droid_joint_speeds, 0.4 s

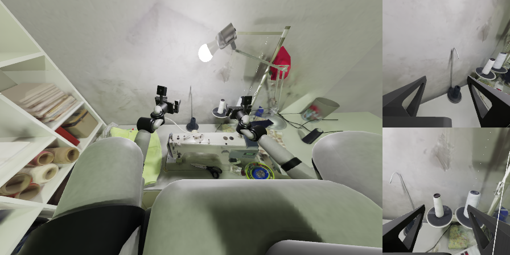R joints 0 42 -16 -119 35 2 19, 615 -198 323, 99 11 0, 11 -99 -1, 89. L joints 7 24 4 -130 23 30 -13, 617 172 358, 92 -37 -9, -38 -93 0, 89. Torso joints 701. Base. Camera 64 62 695, 70 0 -72, 0 -100 0

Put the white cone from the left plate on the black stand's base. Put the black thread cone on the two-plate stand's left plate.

[0.00, 0.00, 0.00, 0.00, 0.00, 0.00, 0.00, 0.01, 0.00, 0.00, 0.00, 0.00, 0.00, 0.00, 0.00, 0.01, 0.000, 0.045, 0.024, 0.003]
